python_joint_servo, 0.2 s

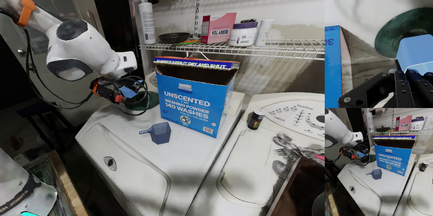R joints 19 -22 -20 -156 43 168 -46, 508 -4 166, 57 26 -78, -16 97 20, 2. Camera 199 -485 436, 58 59 -57, 67 -73 -7
arm.servo_j([0.332, -0.392, -0.349, -2.721, 0.742, 2.927, -0.811])
arm.gripper.move(0.002)

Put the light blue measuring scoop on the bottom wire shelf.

arm.servo_j([0.119, -0.453, -0.152, -2.644, 0.541, 2.807, -0.510])
arm.gripper.move(0.000)
